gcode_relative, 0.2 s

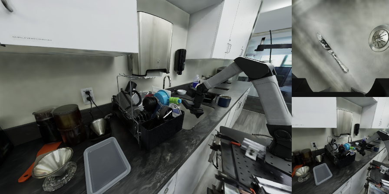R 385 -103 6, 19 -3 -98, 84 -52 17, 42. Camera 126 618 410, 74 -57 -35, -61 -79 -1

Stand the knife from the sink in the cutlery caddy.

G91 G1 X-0.5 Y11.4 Z-20.1 A0.3 B4.2 C6.5 S43.3
